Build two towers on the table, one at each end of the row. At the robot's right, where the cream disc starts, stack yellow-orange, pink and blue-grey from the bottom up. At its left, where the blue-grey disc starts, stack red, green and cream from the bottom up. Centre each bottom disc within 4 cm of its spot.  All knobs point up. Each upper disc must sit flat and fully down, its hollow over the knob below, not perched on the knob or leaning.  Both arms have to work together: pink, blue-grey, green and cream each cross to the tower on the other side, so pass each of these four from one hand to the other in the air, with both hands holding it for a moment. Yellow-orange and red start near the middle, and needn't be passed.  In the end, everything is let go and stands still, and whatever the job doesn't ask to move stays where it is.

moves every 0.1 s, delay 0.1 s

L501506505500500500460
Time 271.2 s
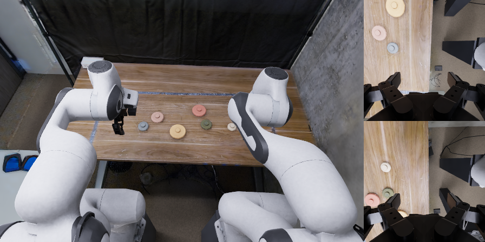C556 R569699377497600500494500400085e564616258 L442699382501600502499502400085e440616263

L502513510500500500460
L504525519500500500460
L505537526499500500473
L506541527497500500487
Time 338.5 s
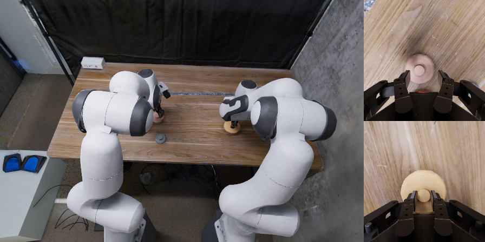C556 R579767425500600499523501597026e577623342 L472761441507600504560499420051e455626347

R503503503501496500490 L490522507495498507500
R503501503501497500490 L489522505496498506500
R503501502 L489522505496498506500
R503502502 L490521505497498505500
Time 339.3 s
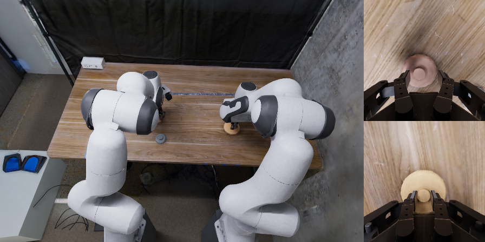C556 R579769425500600499521501598026e578625344 L471767441504600501561499421051e458629351

R503503502 L492512506498499504500
R503503502 L492512506498499504500
R503503502 L492512506498499504500
R503503502 L493511505498499504500
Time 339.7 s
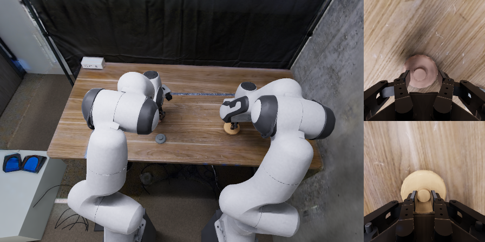C556 R579769425500600499521501598026e578625344 L471768442502600501561500421051e459630352

R503503502 L495508503498499503500
R503503502 L497504502
R503503502
R503503502 L500497499
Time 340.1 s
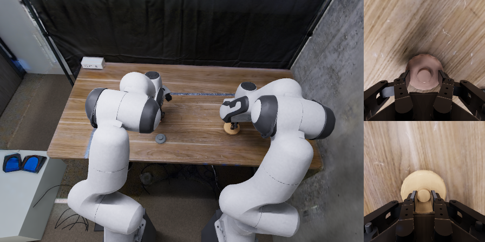C556 R579769425500600499521501598026e578625344 L469770443499600499562500422051e459632354

R503503502 L500498498
R503503502 L500499497
R503503502 L500499497
R503503502 L500499497
R503503502 L500499497
R503503502 L500499498
R503503502 L500499498
R503503502 L500499498
R503503502 L500499498
R503503502 L500499498
R503503502 L500499498
R503503502 L500498498
R503503502 L500498499
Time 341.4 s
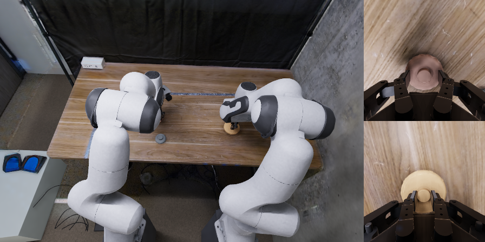C556 R579769425500600499521501598026e578625344 L469770442499600499562500422051e459632354

R503503502 L500498499
R503503502 L500498499
R501501501501499500521 L500498499501500499460
R500498500501499500521 L500498500501500499460
R500498500501499500526 L500498500501500499460
R500498500501499500520 L500500500500500500463
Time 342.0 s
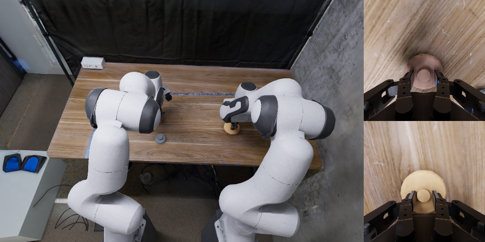C556 R579769426500600499521500598044e578625344 L469769442500600500562500422025e459632353

R500498499501499500507 L500502500500500500475
R500497499 L500502501500500500475
R500497498 L500502501500500500475
R500497498 L500502501
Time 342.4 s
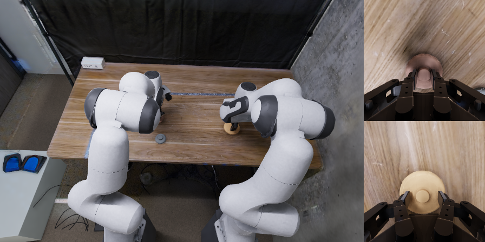C556 R579769426500600500521500598051e578625344 L469769442500600500562500422025e459632353

R500497497 L500502501
R500497497 L500502501
R500497497 L500502501
R500497497 L500502501
R500488498 L500494501
R500479498 L500487501
R491467498500499503534 L502475499
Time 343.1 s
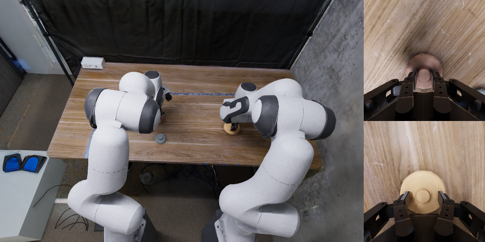C556 R579768426500600501520499598051e578624342 L469769442500600500562500422025e459631353

R482459496499499506534 L504464497
R468462495500499514533 L507460493500495500490
R458468494501498520521 L510460489499490500490
R467480493500498517509 L508470488499491500490
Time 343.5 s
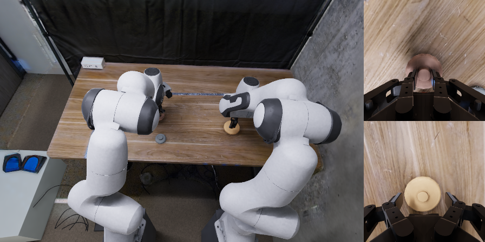C556 R571757426490599503518499598085e578620337 L471762443500600501565500424025e459628350

R465489493500498518500 L511475484499488500490
R460494494501498521500 L513477482499485501490
R465496496500499518500 L511481484499488501490
R461497497501498520500 L514481481499487501490
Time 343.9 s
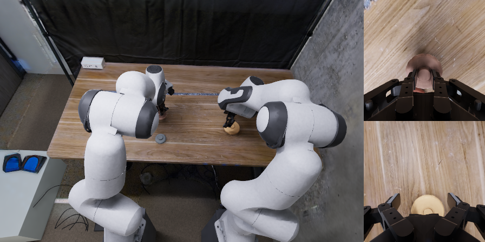C556 R561754424473596504515500599085e578618333 L475757439500600501575500434025e459625345

R455498498501498523500 L516481480499485500490
R462499500501498520500 L512483482498487500490
R459501501501498521500 L514484481498486500490
R454502503501498524500e536517513 L516484480499484501490
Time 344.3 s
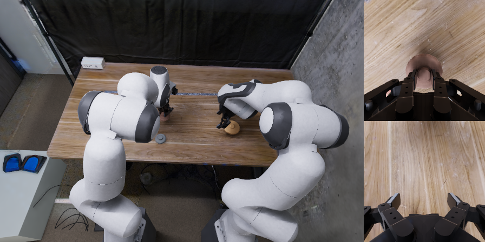C556 R552753423457590504512501599085e581619333 L480755435500600501583500445025e460623342

R459502504501499521500e538518512 L513486483499487501490
R456501505501499524500 L516485481499487501490
R453501507502499527500 L518485481499485500490
R460501507502500523500 L513486484499488500490
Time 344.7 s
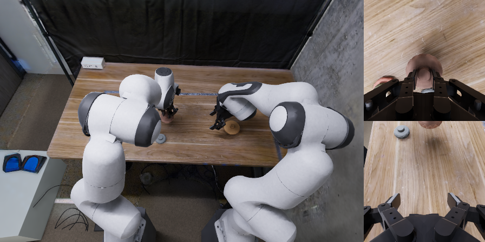C556 R541753421442581503508502600085e590622335 L486753431500600501591500459025e461621339

R455499509502500525500 L516486483499486500490
R451498511503500527500e574559516 L518486483499484500490
R458498512503500523500e568557513 L514487486499487500490
R455499511503500526500 L517487486499487501490
